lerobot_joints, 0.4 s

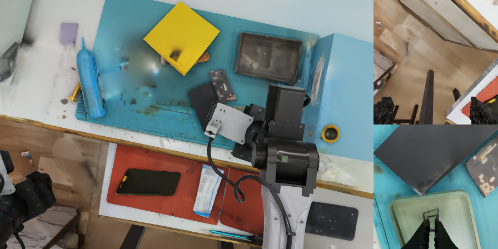R joints 6 132 117 -72 -14 -75, 455 -60 69, 3 25 -97, 99 -16 -1, 8. L joints 32 90 79 -69 -1 -7, 263 318 146, 12 9 -99, 62 -78 0, 68. Camera 531 34 831, -13 2 -99, 20 -98 -5
{"right_j1.pos": 6.1, "right_j2.pos": 131.6, "right_j3.pos": 116.9, "right_j4.pos": -71.6, "right_j5.pos": -14.1, "right_j6.pos": -74.9, "right_grip.pos": 8, "left_j1.pos": 31.7, "left_j2.pos": 90.4, "left_j3.pos": 78.8, "left_j4.pos": -69.2, "left_j5.pos": -1.0, "left_j6.pos": -7.0, "left_grip.pos": 73}

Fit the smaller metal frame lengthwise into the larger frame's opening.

{"right_j1.pos": 6.1, "right_j2.pos": 131.6, "right_j3.pos": 116.4, "right_j4.pos": -71.4, "right_j5.pos": -14.1, "right_j6.pos": -74.9, "right_grip.pos": 24, "left_j1.pos": 31.7, "left_j2.pos": 90.4, "left_j3.pos": 78.8, "left_j4.pos": -69.2, "left_j5.pos": -1.0, "left_j6.pos": -7.0, "left_grip.pos": 73}
